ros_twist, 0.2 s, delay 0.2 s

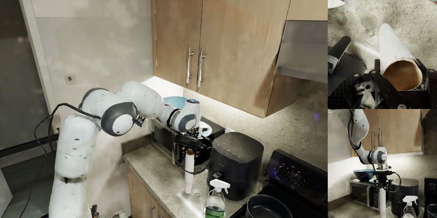R 614 -61 273, 4 1 -100, -33 94 -1, 52. Camera -134 -590 986, 65 64 -42, 70 -71 0

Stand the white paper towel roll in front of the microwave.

twist: {linear: {x: 0.000, y: 0.000, z: 0.000}, angular: {x: 0.00, y: 0.00, z: 0.00}}
gripper: {position: 0.012}
